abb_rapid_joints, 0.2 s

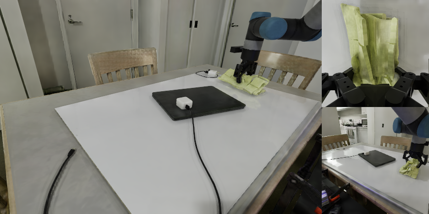R joints -224 -54 95 -131 -90 -37, 561 -347 38, 0 0 -100, -11 -99 0, 58. Camera 193 511 307, 66 -59 -46, -64 -76 5
MoveAbsJ [-223.5,-53.6,95.0,-131.4,-90.0,-37.5], vmax, fine, tool0;
g_MoveTo 58.1;

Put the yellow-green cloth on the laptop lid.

MoveAbsJ [-223.5,-56.8,93.9,-127.4,-90.0,-37.4], vmax, fine, tool0;
g_MoveTo 57.8;
